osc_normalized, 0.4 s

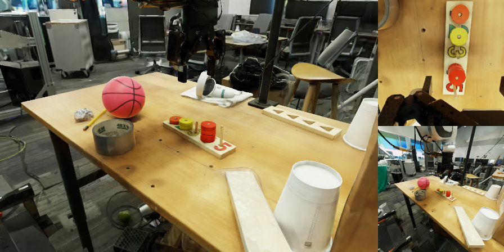R 561 -21 151, -1 0 -100, 100 -6 -1, 83. Camera 148 -384 305, 65 61 -44, 69 -72 2

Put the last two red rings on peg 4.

done
